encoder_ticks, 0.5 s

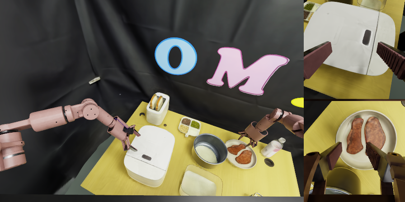R joints -55 59 90 -8 44 50 30, 532 -592 121, 11 -3 -99, -89 -45 -8, 48. L joints -121 -83 143 -76 -57 56 44, 441 73 265, -7 -57 -82, -99 12 0, 80. Torso joints 366. Base. Camera 60 -1 970, 70 0 -71, 1 -100 0
1425,2721,3068,1957,2551,2621,2388,48,670,1099,3678,1182,1403,2681,2550,80,366,0,0,2048

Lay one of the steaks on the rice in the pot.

1460,2694,3121,1972,2489,2681,2403,50,654,1121,3679,1125,1403,2711,2507,81,328,0,0,2049
